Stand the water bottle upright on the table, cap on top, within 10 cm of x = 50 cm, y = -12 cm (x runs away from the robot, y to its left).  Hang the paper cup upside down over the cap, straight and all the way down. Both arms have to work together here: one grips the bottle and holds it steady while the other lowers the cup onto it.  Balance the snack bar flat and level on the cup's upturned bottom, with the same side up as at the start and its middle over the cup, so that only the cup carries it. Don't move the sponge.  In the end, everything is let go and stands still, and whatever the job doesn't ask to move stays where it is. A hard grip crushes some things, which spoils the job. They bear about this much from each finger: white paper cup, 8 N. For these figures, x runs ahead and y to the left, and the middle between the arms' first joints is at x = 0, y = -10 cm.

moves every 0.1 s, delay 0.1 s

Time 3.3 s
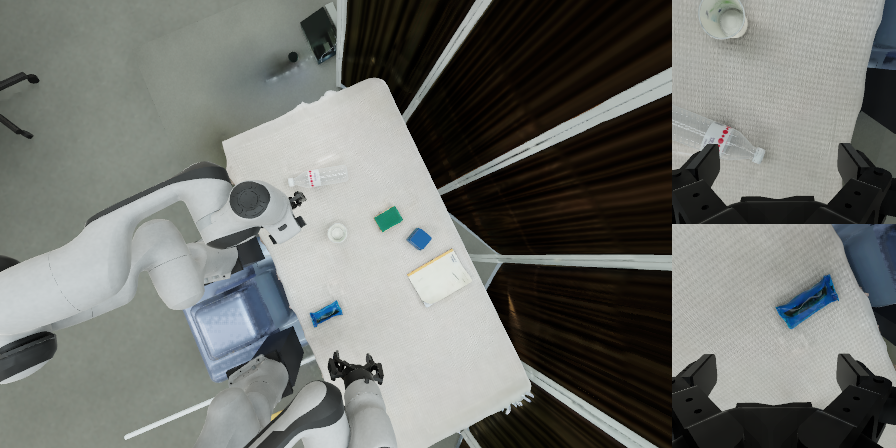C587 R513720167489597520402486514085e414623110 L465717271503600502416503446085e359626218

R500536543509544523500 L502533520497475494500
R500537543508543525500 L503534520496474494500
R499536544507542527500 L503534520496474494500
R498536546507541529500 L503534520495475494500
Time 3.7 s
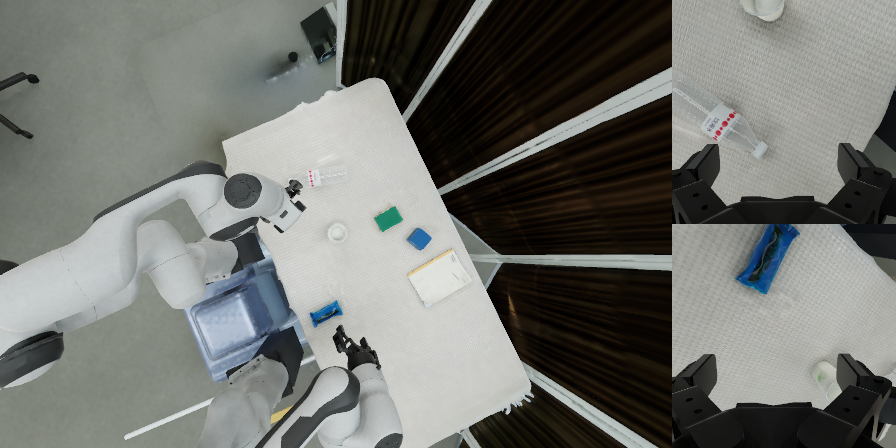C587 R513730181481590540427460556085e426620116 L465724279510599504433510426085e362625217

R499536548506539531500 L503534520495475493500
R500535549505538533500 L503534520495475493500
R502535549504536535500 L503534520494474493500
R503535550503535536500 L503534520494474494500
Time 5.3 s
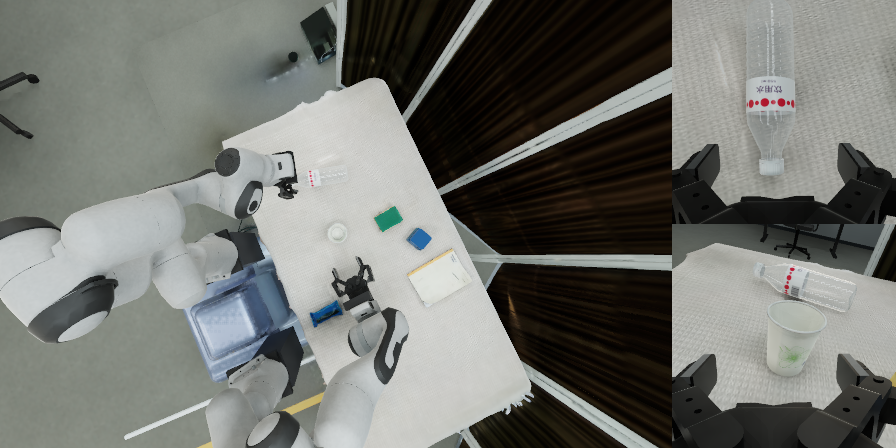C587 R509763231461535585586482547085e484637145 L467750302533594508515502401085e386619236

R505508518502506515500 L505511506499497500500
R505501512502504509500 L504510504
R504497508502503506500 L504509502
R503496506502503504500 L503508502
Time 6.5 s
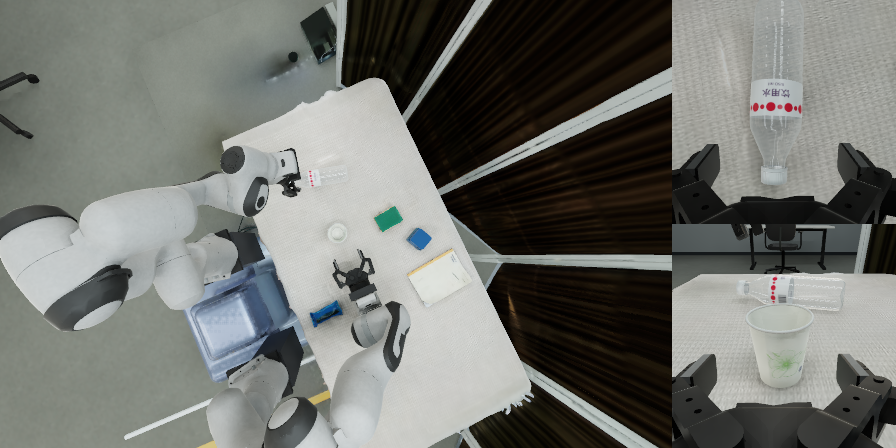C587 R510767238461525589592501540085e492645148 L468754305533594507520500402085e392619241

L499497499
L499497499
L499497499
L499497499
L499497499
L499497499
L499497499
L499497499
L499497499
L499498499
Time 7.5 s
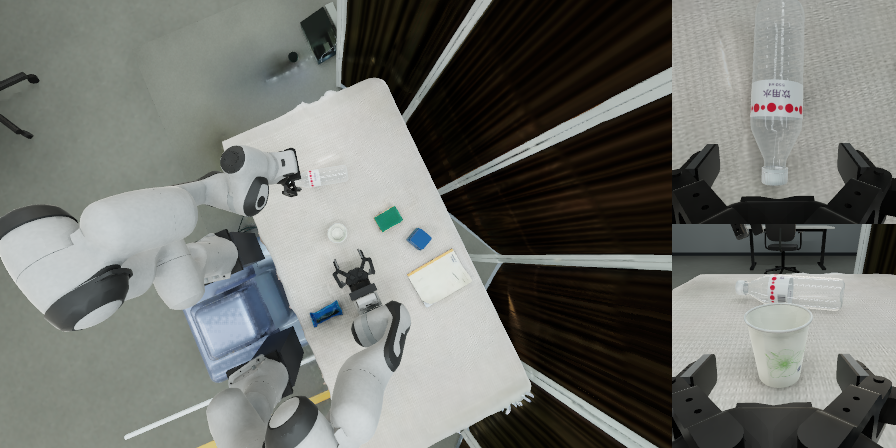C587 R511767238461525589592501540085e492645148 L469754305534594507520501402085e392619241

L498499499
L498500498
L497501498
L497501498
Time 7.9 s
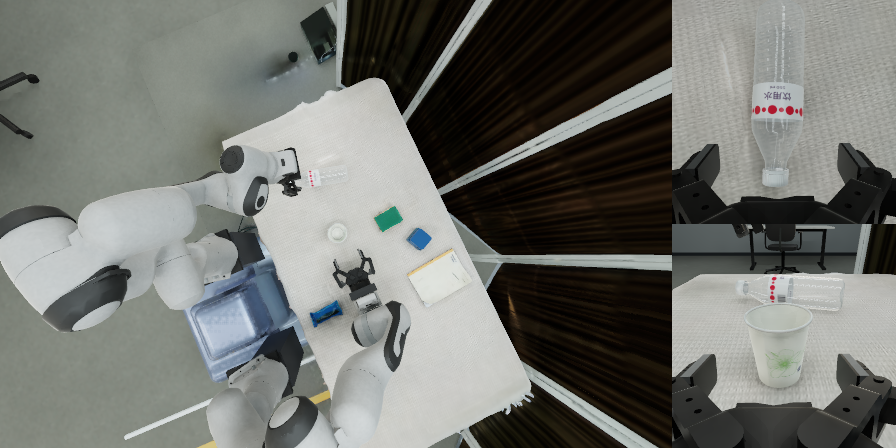C587 R511767238461525589592501540085e492645148 L469753305534594508520501402085e392619241

L497501498
L498501498
L499500498
hold
hold
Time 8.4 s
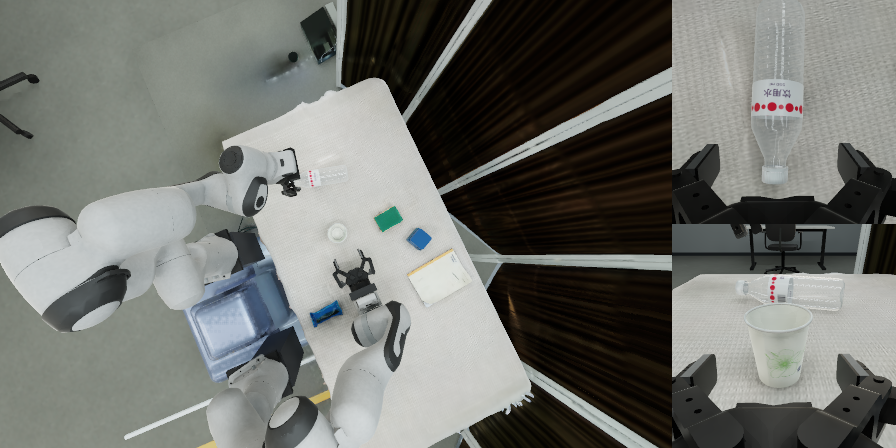C587 R511767238461525589592501540085e492645148 L468753305534594508521500402085e391619241

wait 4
R499502502 L504504501
R498504505 L508507502
R496510513 L518516505
R495515520 L529526509500501500500
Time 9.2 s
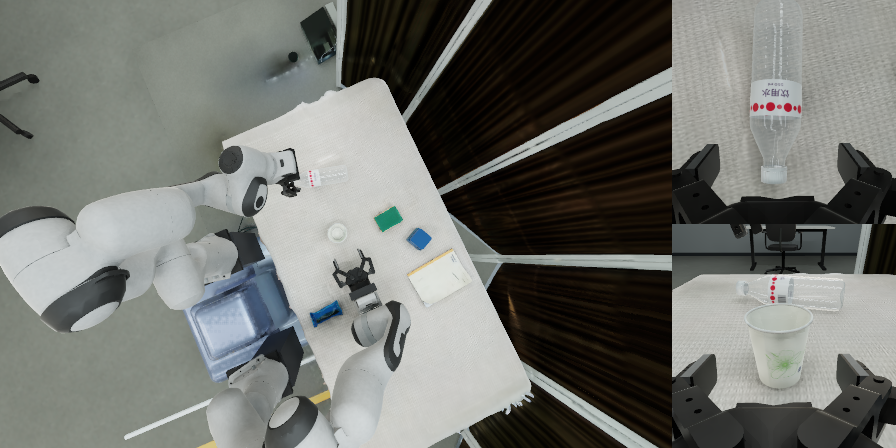C587 R510767238461525589592501540085e492645149 L468753304535594507520500402085e392619241

R493522529 L541538514
R493528536 L549549521501502504500
R492529539 L548558525502501506500
R491528539 L545563526503501506500
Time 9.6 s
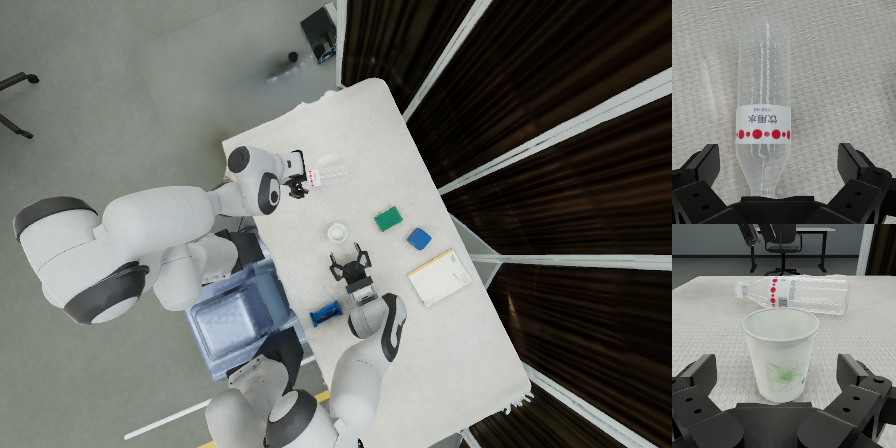C587 R508769244461524589592501540085e492647151 L475756303539592504517497402085e399620244

R492524534 L538564522503500506500
R492520530 L531561517502499505500
R495517523 L523553514502498504500
R497514518 L517544513502498503500
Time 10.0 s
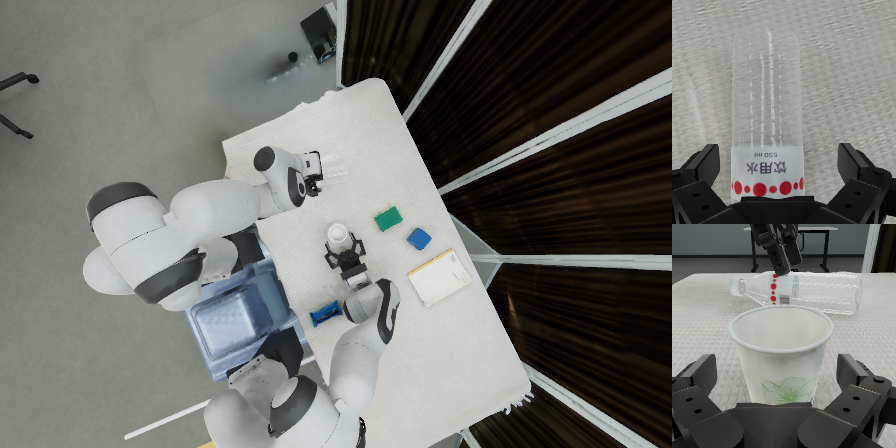C587 R503774254460524589591501541085e494652157 L486770307537593504515498401085e421626250

R500512513 L511533512503498503500
R501511509 L508525511503498503500
R503511506 L506519510503498502500
R504510505 L505515508502498502500
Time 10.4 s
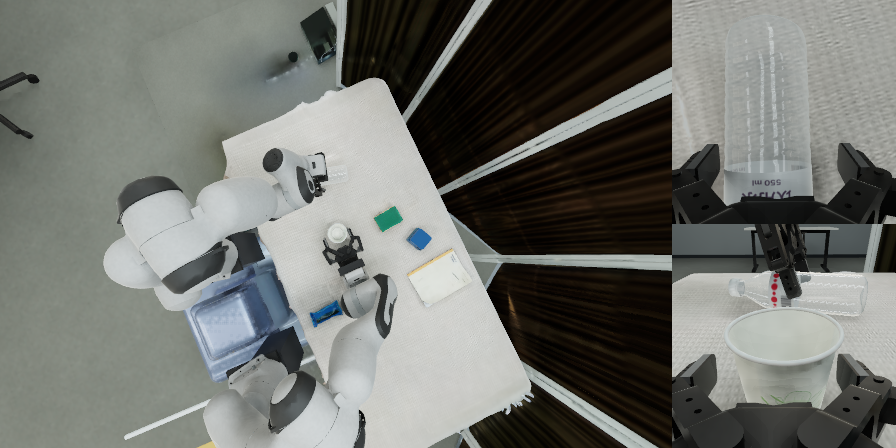C587 R501775257460524589591501541085e494653159 L489778308536593503515498401085e429631254

R504510505 L504514508502498502500
R504510505 L503515508502498503500
R504510505 L503515507502498503500
R503509504 L503515507502498503500
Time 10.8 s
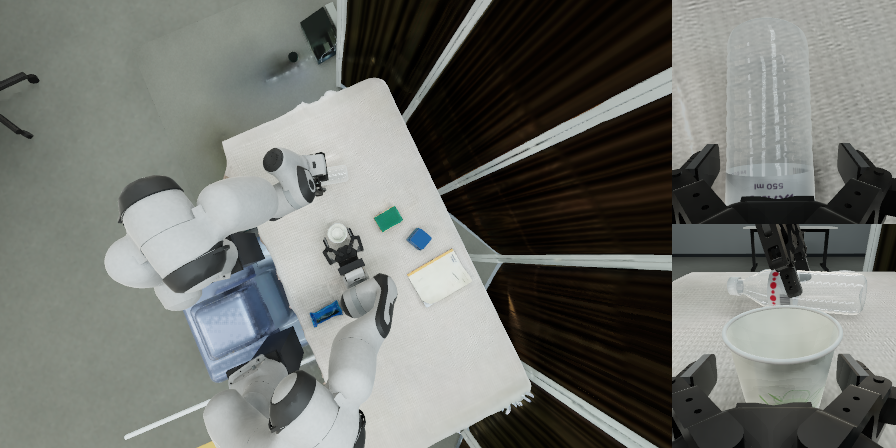C587 R501775257461524589591501541085e494654159 L490778308536593504515498401085e430632254

R502506503 L502515506502498503500
R501503502 L501513504501498502500
L500510502
L499505501
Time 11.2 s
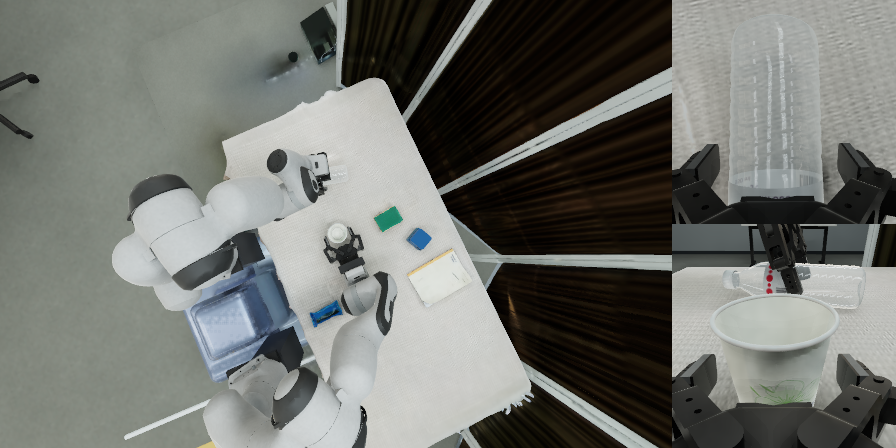C587 R502778258461525589592501540085e495656160 L490781309534594505516500401085e433634255

hold
L499496501
L500494500
L500495499
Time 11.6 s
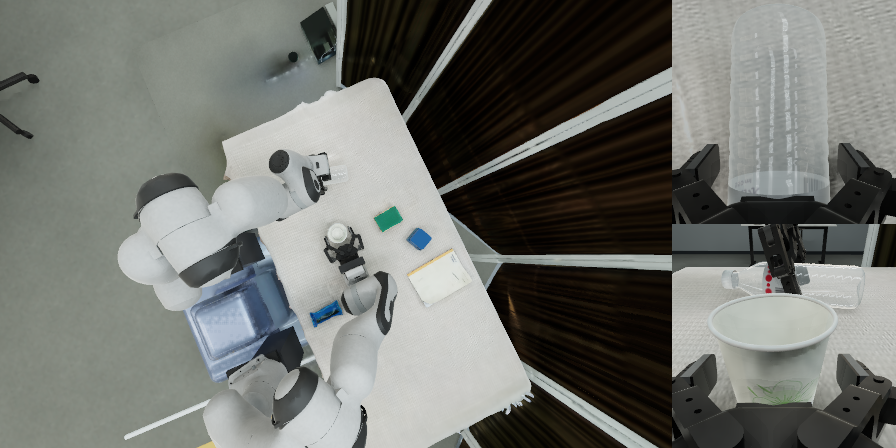C587 R502778259461525589592500540085e495656160 L490783310533594506517500401085e435635256

L500495498
L500495498
L500495498
L499495498
L499496498
L498497497
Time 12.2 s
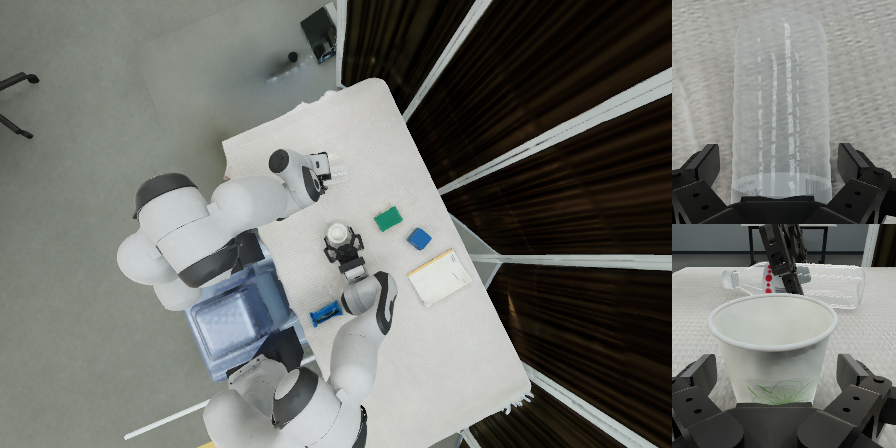C587 R502778259461525589592500540085e495656160 L491782310534594506517500401085e434635256

L497499497
L497500497
L497501497
L497501497
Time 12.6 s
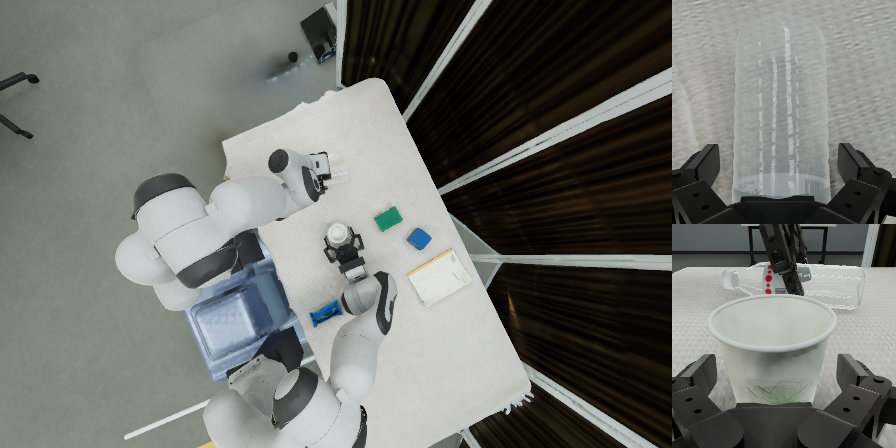C587 R502778259461525589592500540085e495656160 L491781310534594506517500401085e434635256

L499500498
R498500499
R498500498
R499500499
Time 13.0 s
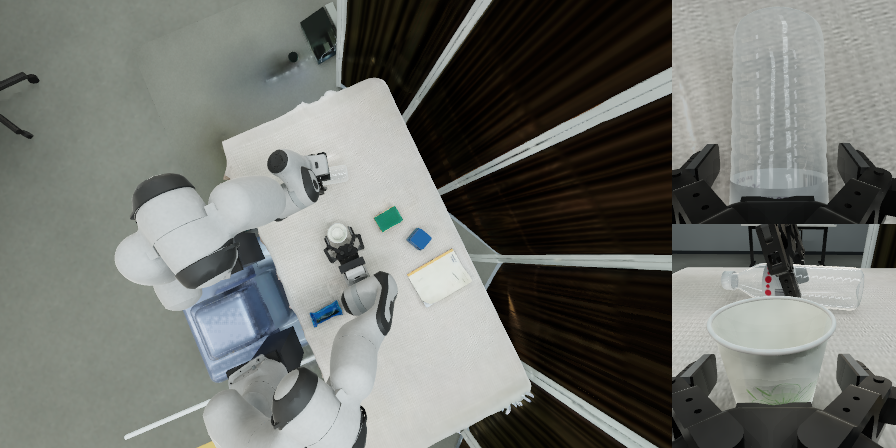C587 R502777259461525589592500540085e494655160 L490782310534594506517500401085e434634255

R499500499
hold
hold
hold
R501500500500500500474 L500501500500500500467
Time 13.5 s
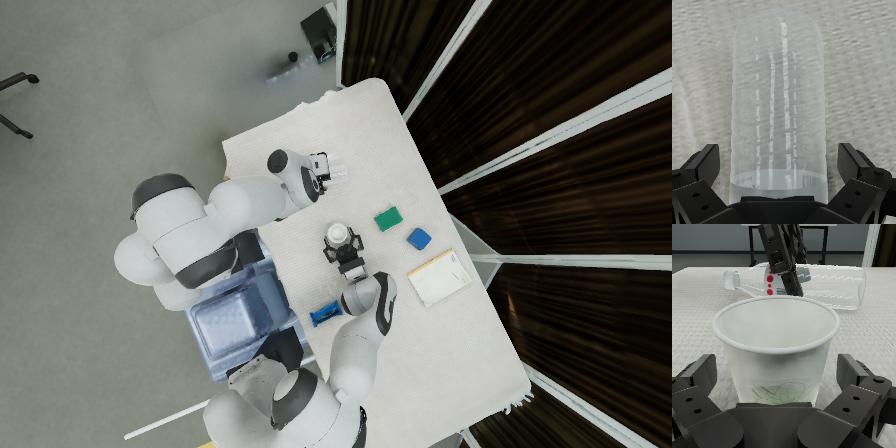C587 R502777258461526589592500540085e494655160 L490781310534594506517500401085e433634255

R501500500500500500474 L500501500500500500467
R500500500500500500475 L500501500500500500467
R500500500500500500490 L500500500500500500481
L500501500500500501493
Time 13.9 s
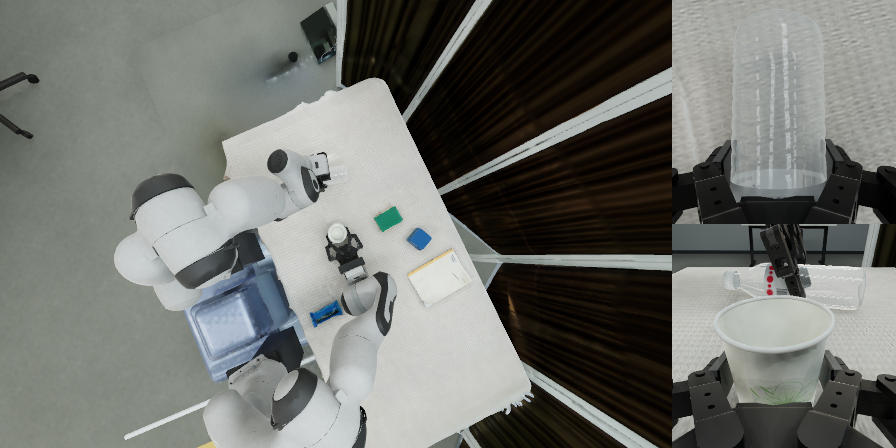C587 R502777258461526589592500540059e494655160 L490781310534594506517500401058e433634255

L500502500500500501494
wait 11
R500496500
R500492500
R501480499501499498500 L500501500
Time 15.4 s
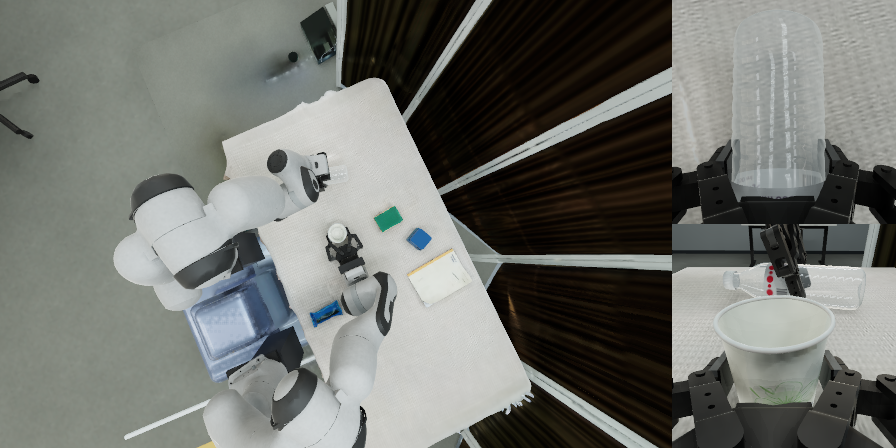C587 R502777258461526589592500540059e494655160 L490781310534594506517500401056e433634255

R501470497502499496500
R504459489507497489500 L500492500
R505452482512495482500 L500483500
R508452471518493472500 L502468495498497500490
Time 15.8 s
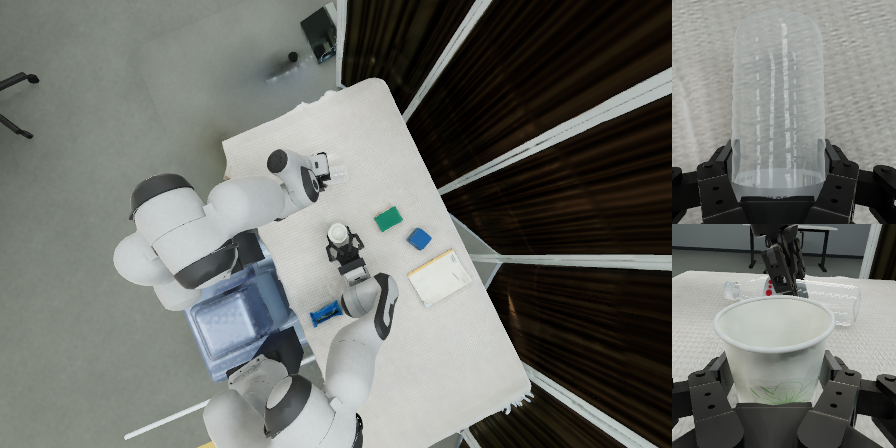C587 R502772259462526589591496541059e492651158 L490781310534594506517500401056e433634255

R510454462523491466500 L503454491496494498490
R512459455526491461500 L508448477489487495490
R512462452528490459500 L512447466483481492490
R511463451528490458500 L515456451476475491490
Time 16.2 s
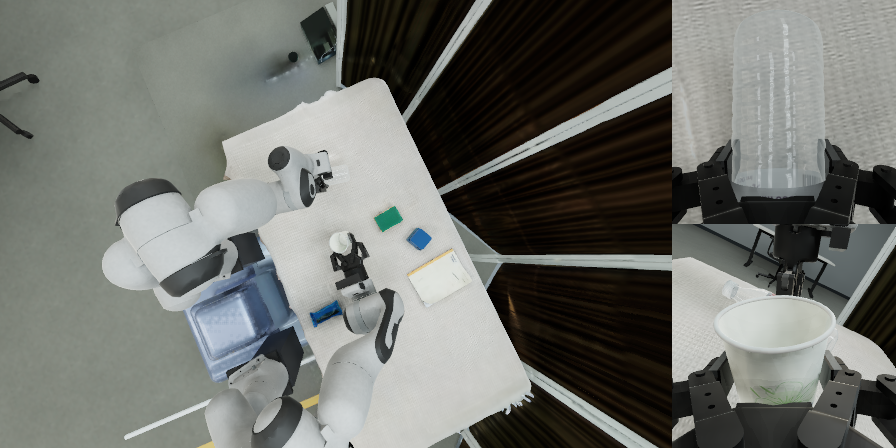C587 R507757250465519592579453540059e487642150 L492774306534594502524493403056e428630252

R510463453527490457500 L516465443471471492490
R509462454527492456500 L518473439468468494490
R508461455527492456500 L520477438466466495490
R508460455526493455500 L523479438465466498490
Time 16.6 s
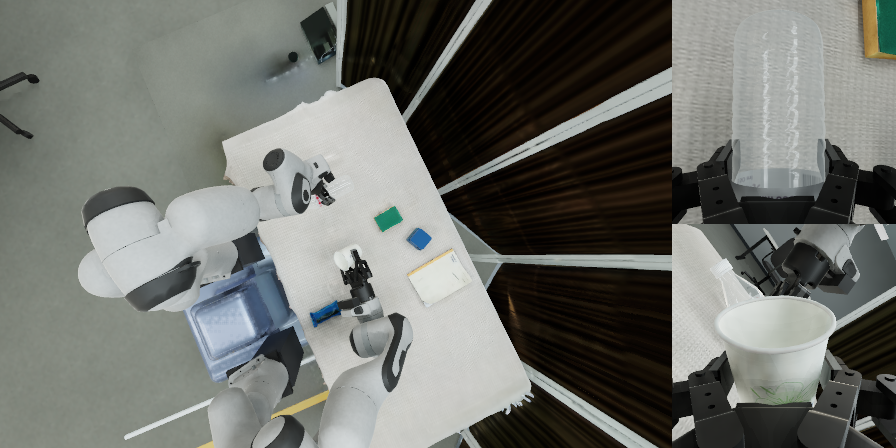C587 R512749239466511593550418528059e486638143 L496767292540590487545468417055e419625248

R508461454526494455500 L524478438464466499490
R508461454526496455500 L525477439462467501490
R508461454526497455500 L526476440462468503490
R508462454526498455500 L525476440461470505490
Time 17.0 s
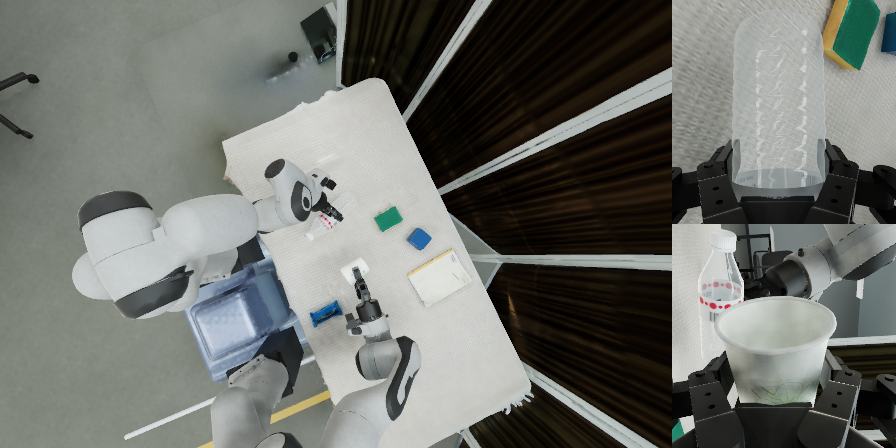C587 R517736227467501594499400501059e483633136 L502764269548581466570441458055e418624245

R508462454525499455500 L525476440460471507490
R508463454525501455500 L525476440459472509490
R507463453525502455500 L525477440459473511490
R506463453524503455500 L525479440458476513490
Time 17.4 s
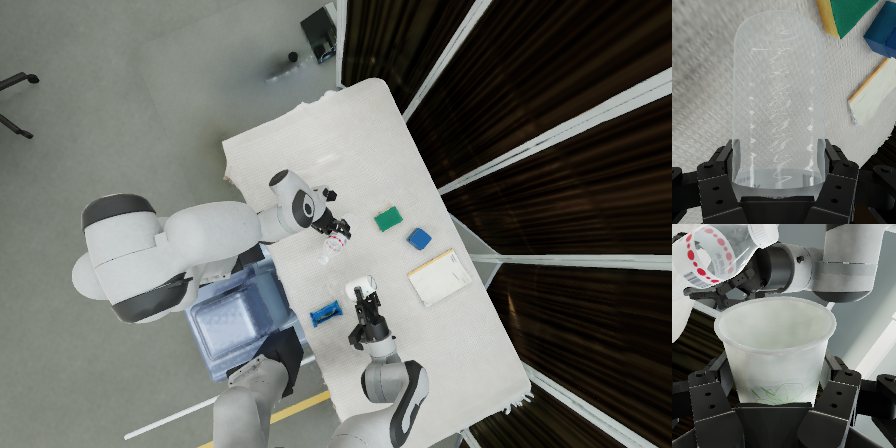C587 R522726215469492595453415477059e481631130 L508760250554568450580440505055e418624244

R506463453524504455500 L526481440458478515490
R507463453524505455500 L526484440457480517490
R506463454523506456500 L527488441457482519490
R503468462521506460500 L526497448461485518490
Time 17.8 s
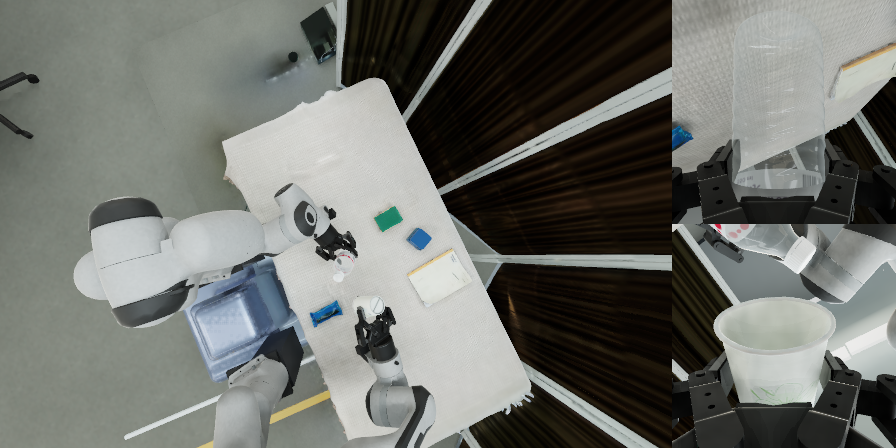C587 R526715203471482594418453466059e479629125 L513755231557551436582464544055e420625243

R500472471519505463500 L526504456466488516490
R492481494514503472500 L525514471475491512490
R485489513509500480500 L524522483483494508490
R479497534505498489500 L521524493490496505490
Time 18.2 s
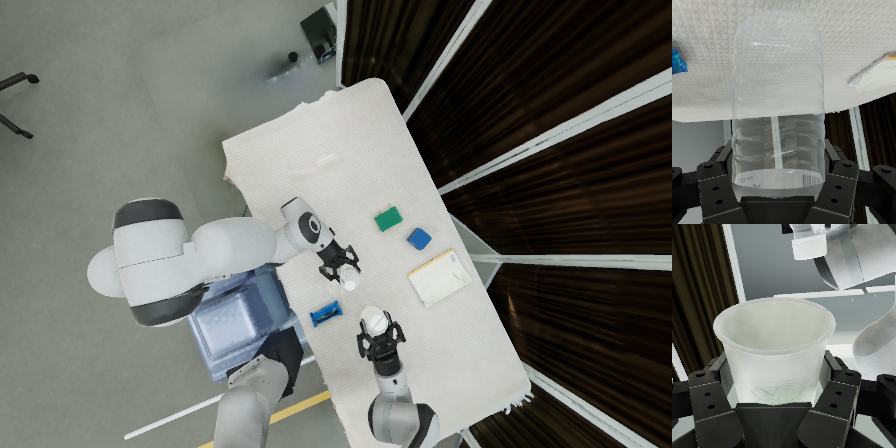C587 R528707198472476593405491470059e477628123 L516756217557538427580493559055e427628243

R475501550503498494500 L520524499493497503490
R476508555502498497500 L518519501495497501490
R477513552 L518513501496497500490
R483516539 L517508502497498498490
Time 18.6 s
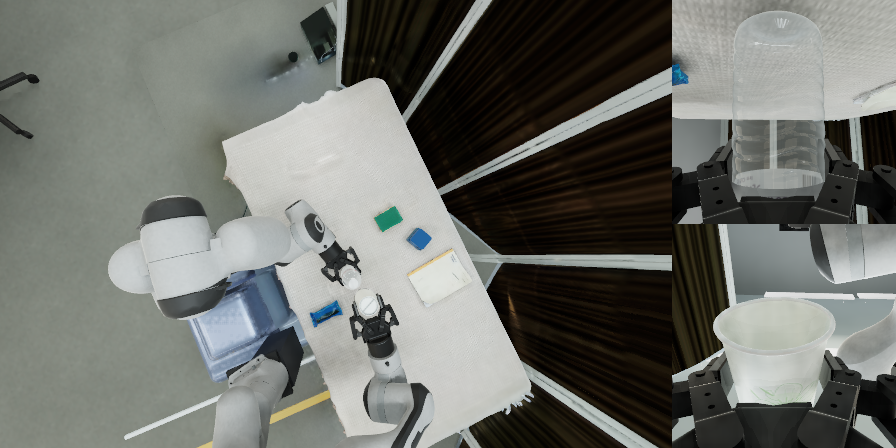C587 R523707209470475592405499469059e476628126 L517763216556537426579500561055e434632244

R491520528 L515507503
R498519516 L513507503
R502518510 L513507503
R504514506 L513507503
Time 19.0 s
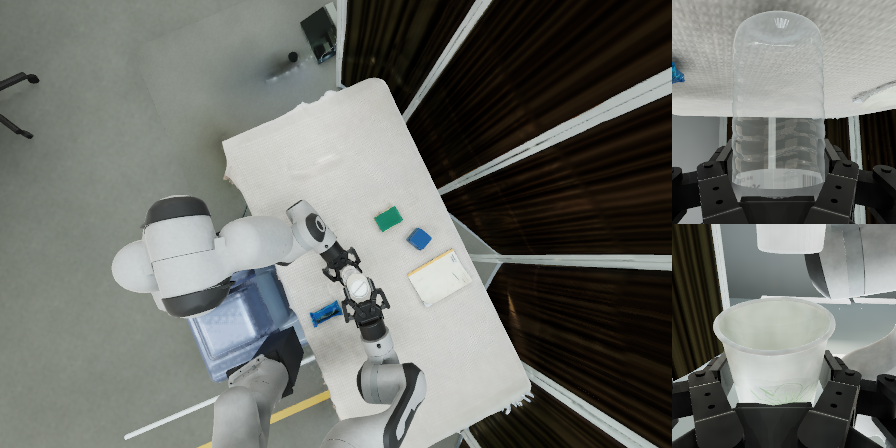C587 R517711220468476592405500468059e477628130 L518763215557536426579501561055e436633244

R505510504 L513507503
R505507504 L513507503
R505505504 L511507503
R505505504 L508507503
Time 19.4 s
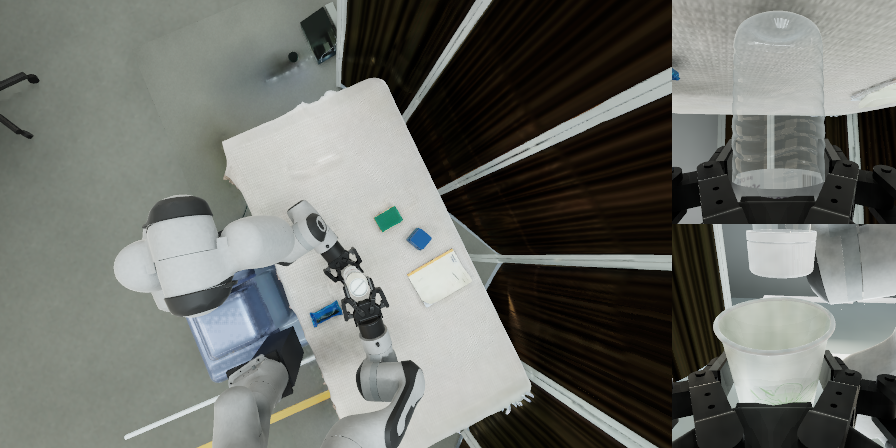C587 R517713220469476592405500468059e478629131 L519763215558534426579500562055e436634245

R504505504 L504507503
R504505504 L501507503
R503504503 L499507503
R502502502 L499507503
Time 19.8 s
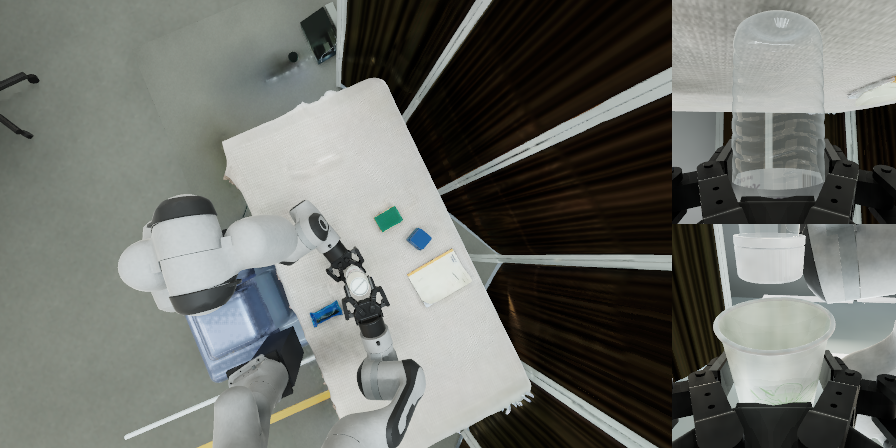C587 R517713221469475592405500468059e479630131 L521764215558533426579500562055e438635245

L499506503
R500498499 L499506503
R499497499 L499506503
R498496498 L499506503
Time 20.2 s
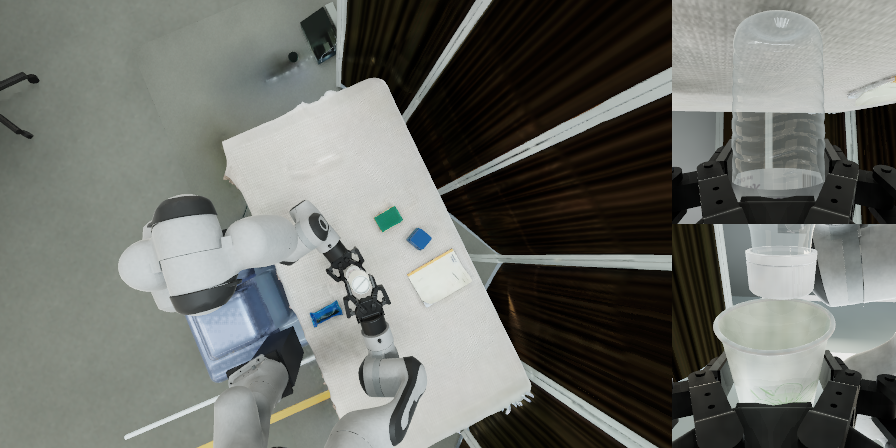C587 R518715222469475592405500468059e481631131 L521764215558533426579500562055e438635245

R498497498 L499506503
R498497498 L499506503
R498498498 L499506503
R498499498 L499506503
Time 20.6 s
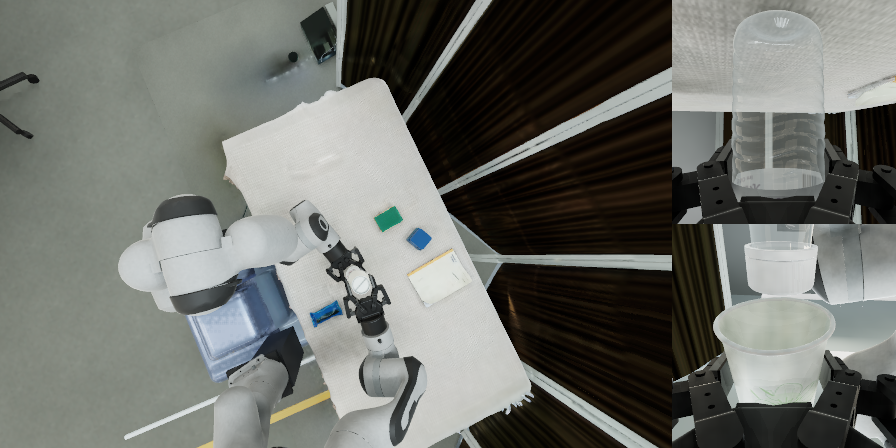C587 R518714222469474591405500468059e481631131 L521764215558533426579500562055e438635245

R498499498 L499506503
R498499498 L499506503
R498499498 L499506503
R498499498 L499506503
R498499498 L499506503
R498499498 L499506503
R498499498 L499506503
R498499498 L499506503
R499503497 L498506503
R500507496499500500500 L499506503
R501517494 L498506503
R501527493498500500500 L498506503
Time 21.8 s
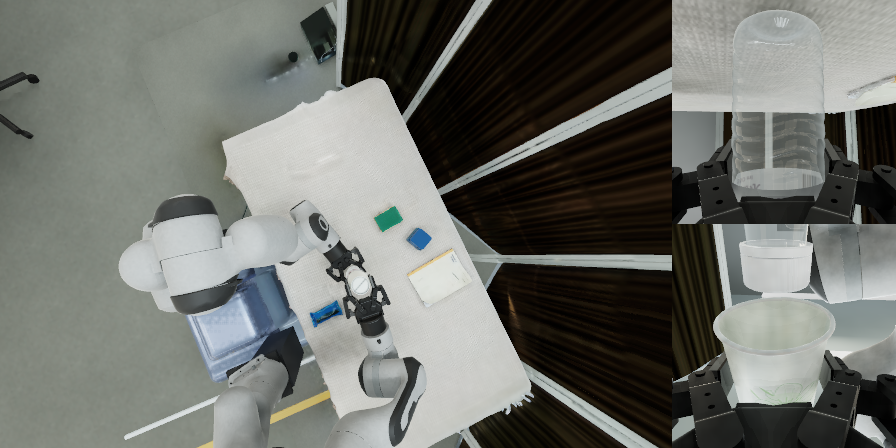C587 R518714221469474591405500468059e481631131 L521764215558533426579500562055e438635245

R502539494 L498506503
R503549496 L498506503
R504552499 L498506503
R505551501 L498506503
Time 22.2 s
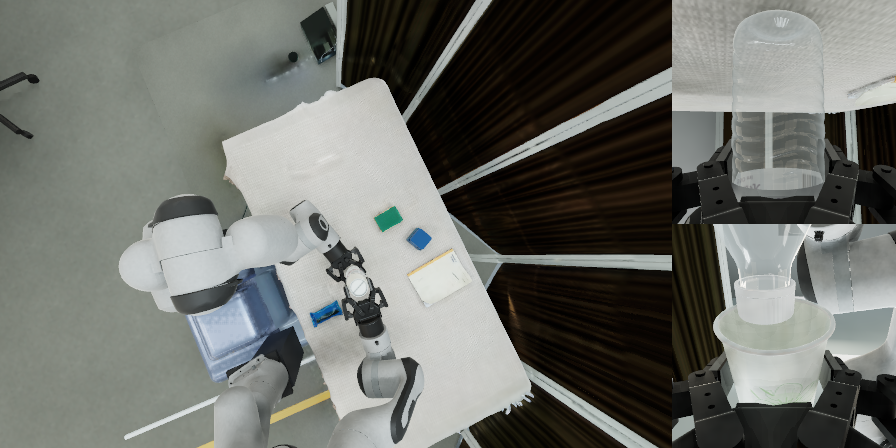C587 R517720219470475592405499469059e484633131 L521764215558533426579500562055e438635245

R507543503 L498506503
R508535504 L498506503
R508528504 L498506503
R507524503 L498506503
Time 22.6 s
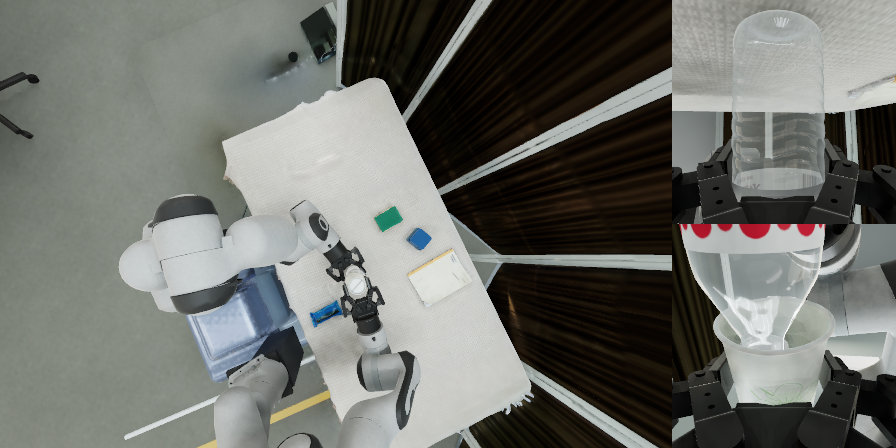C587 R517730219471475592405498469059e491639133 L521764215558533426579500562055e438635245

R506522503 L498506503
R505522503 L498506503
R505522503 L498506503
R505523503 L498506503
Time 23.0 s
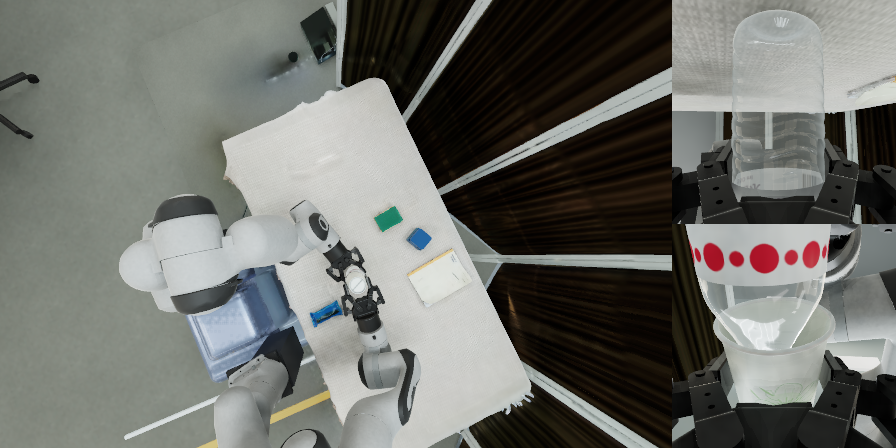C587 R517732219471475592405498469059e493641133 L521764215558533426579500562055e438635245

R505521503 L498506503
R505520503 L498506503
R504518503 L498506503
R504517503 L498506503
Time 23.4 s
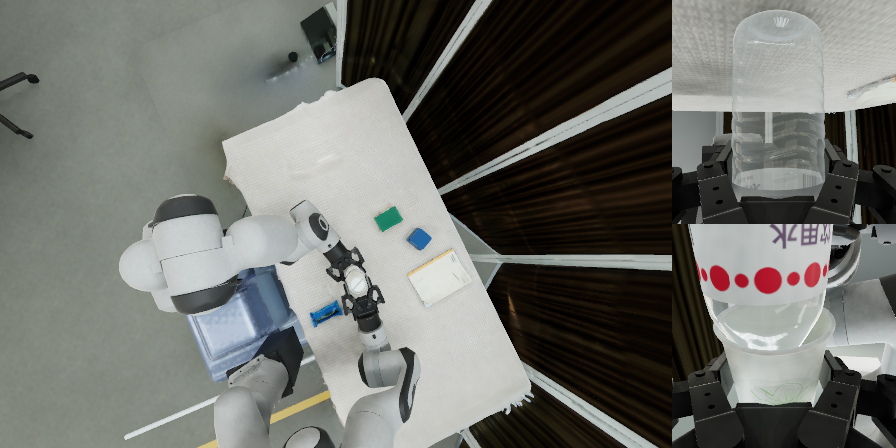C587 R518734219471475592405498469059e495642133 L521764215558533426579500562055e438635245

R504515502 L498506503
R504515502 L498506503
R504515502 L498506503
R504515503 L498506503
R503514503 L498506503
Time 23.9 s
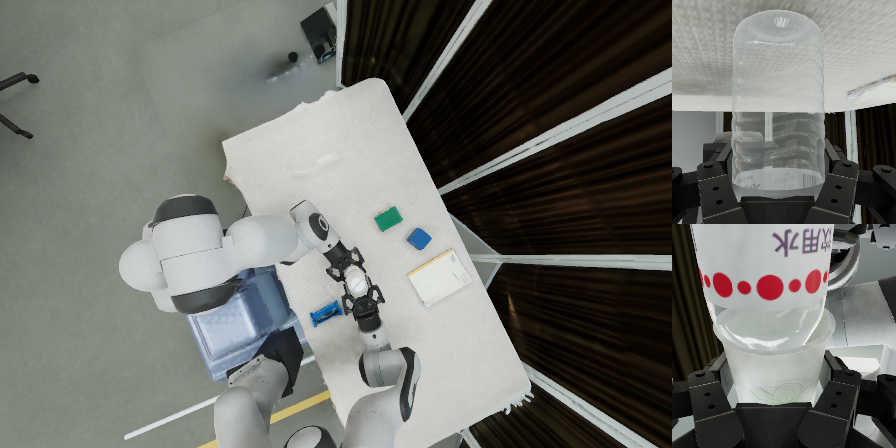C587 R518735219470475592405499469059e496643134 L521764215558533426579500562055e438635245

R502510502 L498506503
R501506502 L498506503
R500502501 L498506503
L498506503
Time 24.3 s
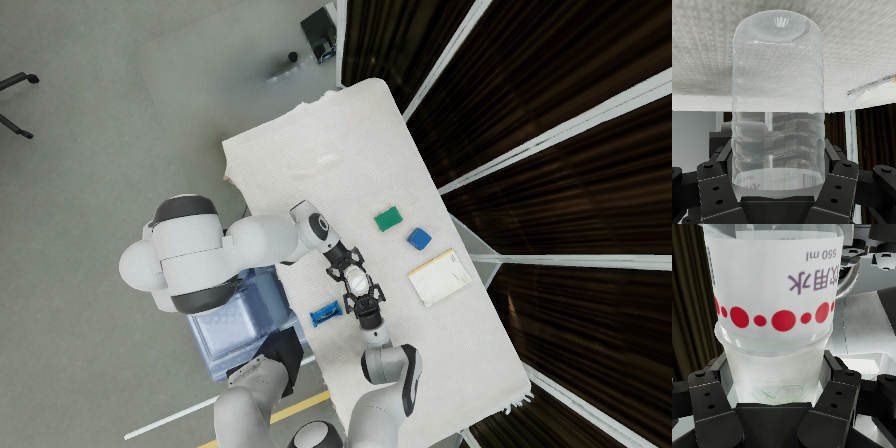C587 R519739219469475592405499468059e498646134 L521764215558533426579500562055e438635245

R499498501 L498506503
R499498501 L498506503
R499498501 L498506503
R499498501 L498506503
R499498501 L498506503
R499498501 L498506503
R499498501 L498506503
R500498501 L498506503
R500498500 L498506503
R500498500 L498506503
R500498500 L498506503
R500498500 L498506503
R500498500 L498506503
R500498500 L498506503
R500498500499501500526 L498506503
R500498500500501500526 L498506503
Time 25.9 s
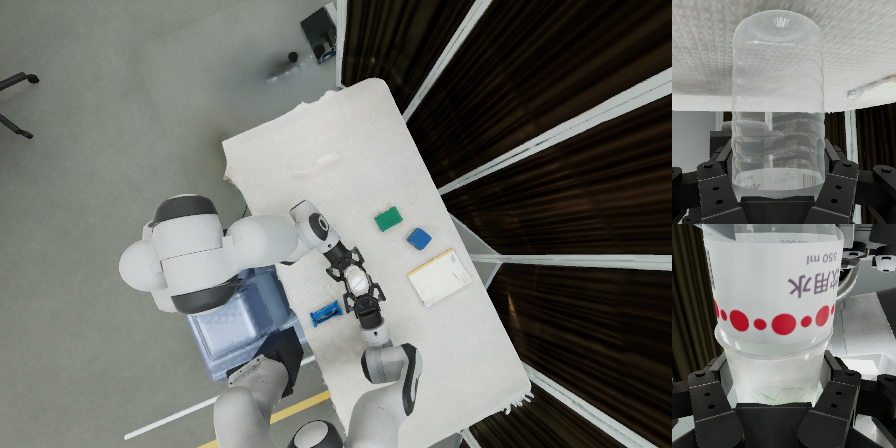C587 R519739219469476592405500467059e498646134 L521764215558533426579500562055e438635245

R500498499500501501525 L498506503
R500499499500501501513 L498506503
L498506503
L498506503
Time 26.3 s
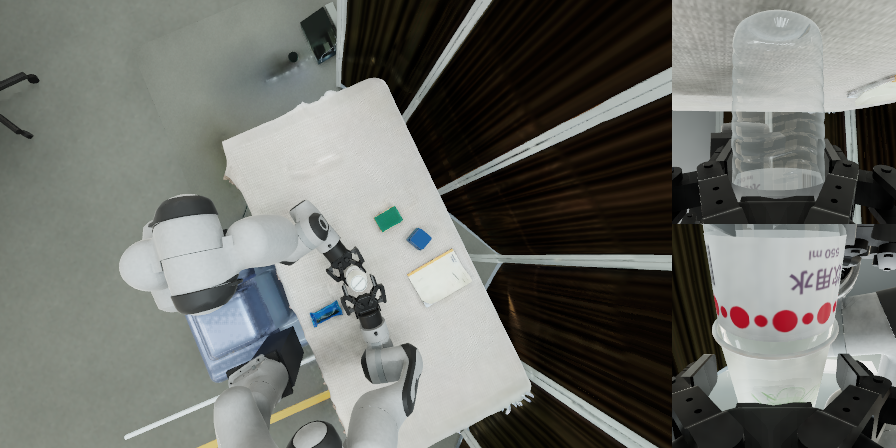C587 R519738220468476592405500467085e498645134 L521764215558533426579500562055e438635245

L498506503
L498506503
R502499500 L498506503
R502499500 L498506503
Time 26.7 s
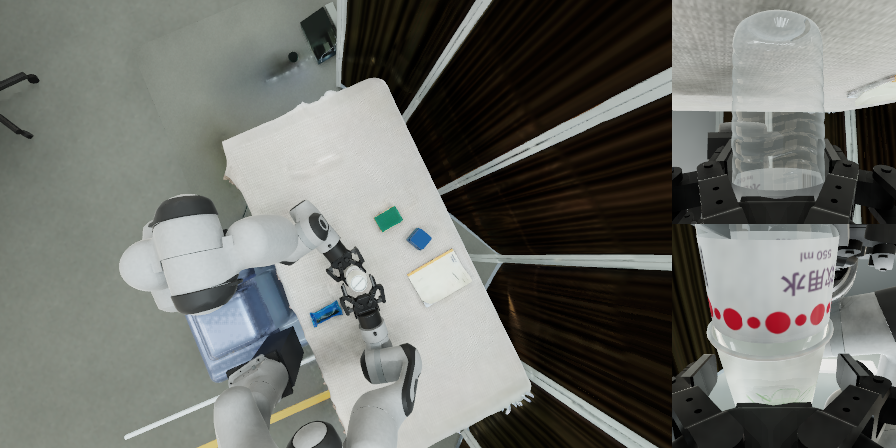C587 R518739219468476592405499467085e498645134 L521764215558533426579500562055e438635245

R502499500 L498506503
L498506503
L498506503
R503500494 L498506503
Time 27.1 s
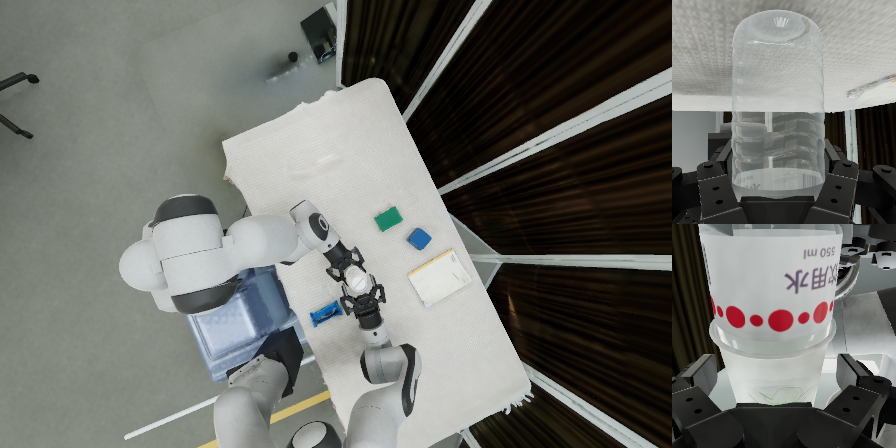C587 R518738219469476592405499468085e498645134 L521764215558533426579500562055e438635245

R504500489 L498506503
R508500474 L498506503
R511500461499499499500 L498506503
R508502451496499493500 L498506503
R503502447493498487500 L498506503
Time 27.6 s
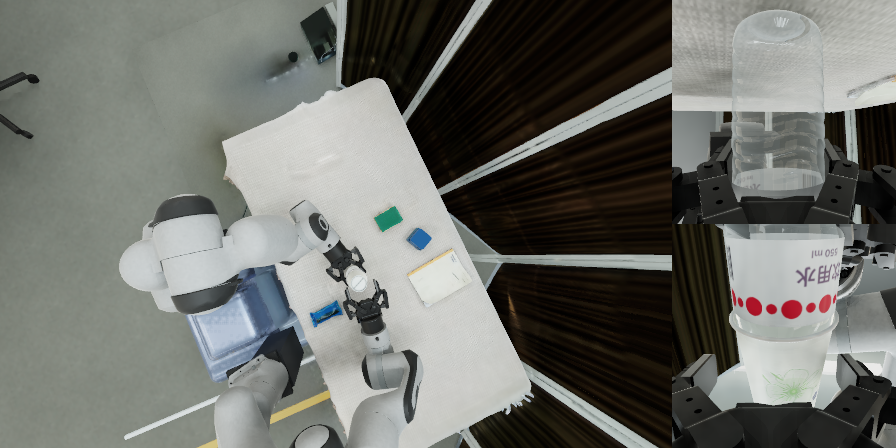C587 R522739214472477593404499471085e497644132 L521764215558533426579500562055e438635245

R492504455488498476500 L498505503
R482507465483498468500 L498505503
R472510475479495461500 L499504502
R466509480476493457500 L499504501
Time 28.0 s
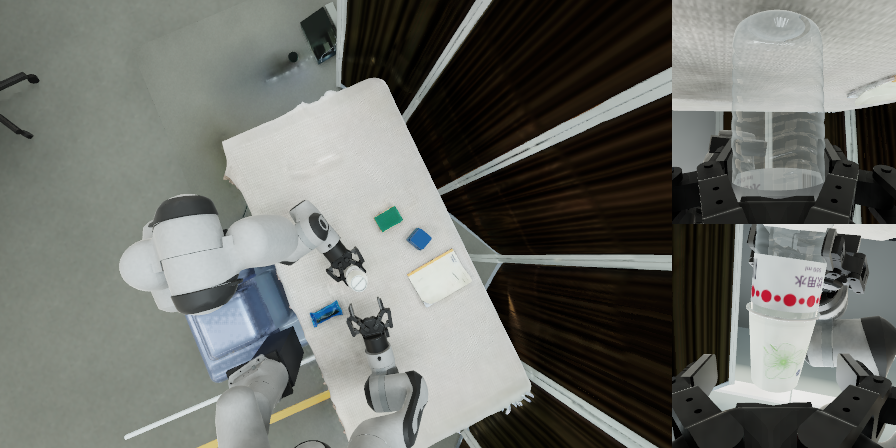C587 R524742201472495596405516473085e491638127 L521764215558533426579500562055e438635245

R464509482475489455500 L499503501
R464509482474487455500 L500502500
R465509481474483456500 L500502500
R467510480474481457500
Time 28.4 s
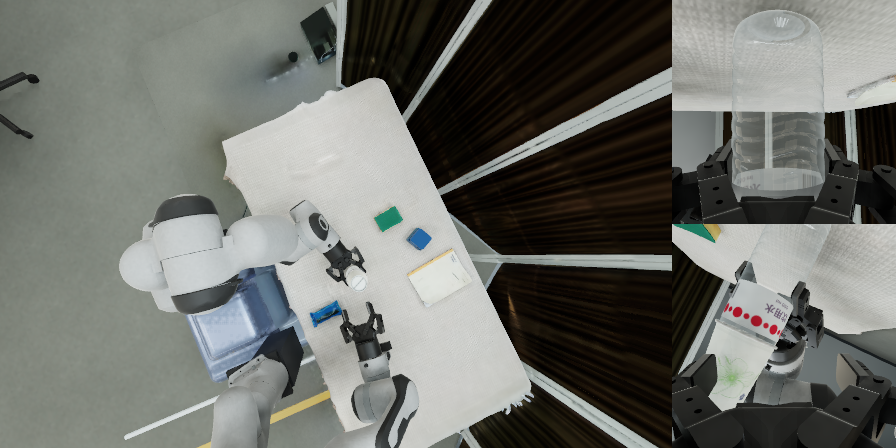C587 R517747196472532591421546459085e471626127 L521764215558533426579500562055e438635245

R468510480474477459500
R469511481474475461500
R470511481474472463500
R472511481473470465500
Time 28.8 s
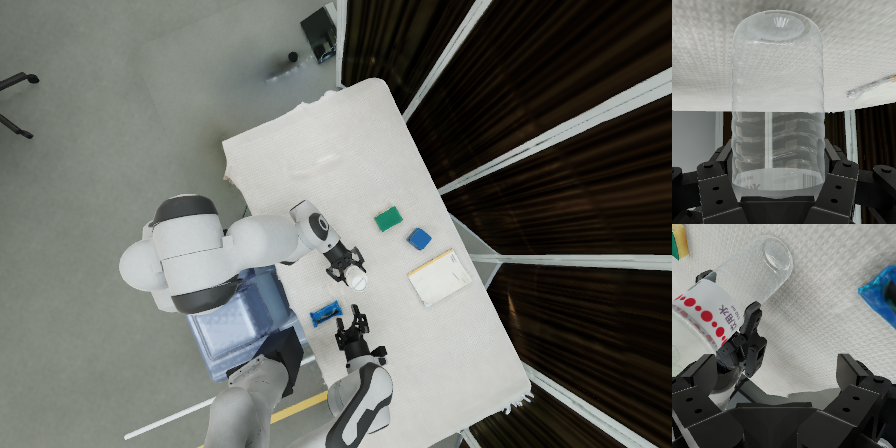C587 R510751191477562575447557437085e452620125 L521764215558533426579500562055e438635245

R473511482472467468500
R474510482471466470500
R475510484470465474500
R476509485470465476500
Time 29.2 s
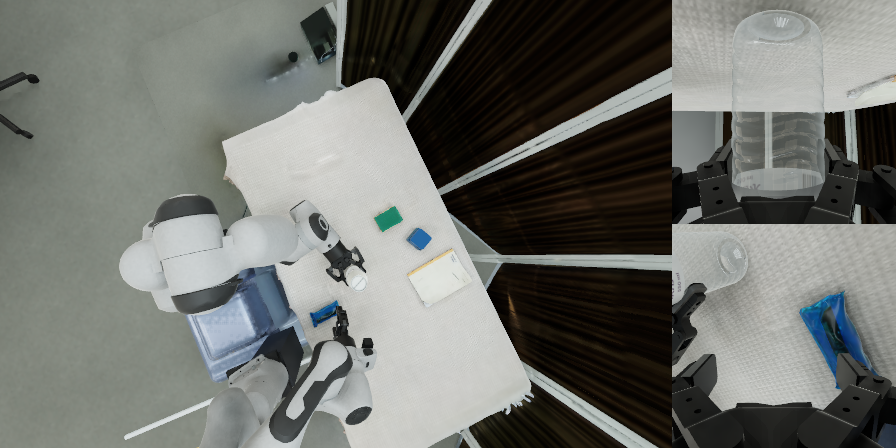C587 R502756184485589543493542410085e435619123 L521764215558533426579500562055e438635245

R478508486471467480500
R480507487473469483500
R486505489479476488500
R492503491484482492500
